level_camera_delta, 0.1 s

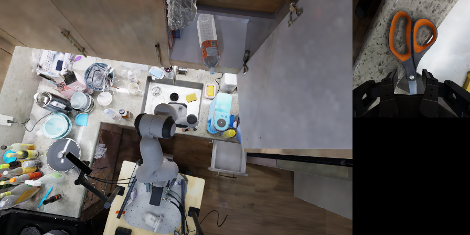R 137 1508 205, 10 99 3, -42 1 91, 43. Camera 1532, 0 99 17, 100 0 0

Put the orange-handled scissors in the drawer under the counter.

R498496501501500500501
